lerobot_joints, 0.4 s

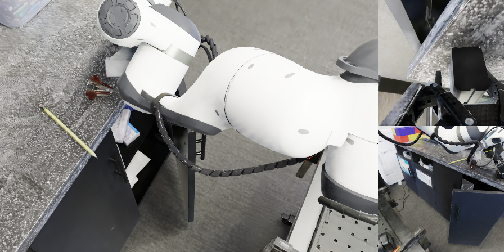R joints 23 83 -51 -60 23 147 58, 839 -158 33, 31 -52 -79, 85 53 -2, 55. Camera 405 378 798, 24 -42 -88, -87 -49 0
{"j1.pos": 23.4, "j2.pos": 82.6, "j3.pos": -50.9, "j4.pos": -59.9, "j5.pos": 23.1, "j6.pos": 147.1, "j7.pos": 57.5, "grip.pos": 66}

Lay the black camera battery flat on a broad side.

{"j1.pos": 23.7, "j2.pos": 81.8, "j3.pos": -50.7, "j4.pos": -60.9, "j5.pos": 23.3, "j6.pos": 148.2, "j7.pos": 57.3, "grip.pos": 100}
